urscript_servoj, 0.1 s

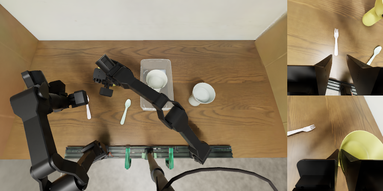R joints 50 138 125 -38 -6 -30, 380 239 136, 31 55 -77, 95 -20 24, 3. L joints 29 73 70 -73 4 14, 222 357 210, 24 5 -97, 25 -97 1, 30. Camera 62 31 788, 32 -1 -95, 0 -100 0
servoj([0.8751, 2.4040, 2.1739, -0.6600, -0.1111, -0.5244]) # right
rq_move(247) # right
servoj([0.5035, 1.2764, 1.2231, -1.2809, 0.0694, 0.2433]) # left
rq_move(167) # left

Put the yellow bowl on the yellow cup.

servoj([0.8761, 2.4070, 2.1415, -0.6232, -0.1111, -0.5239]) # right
rq_move(255) # right
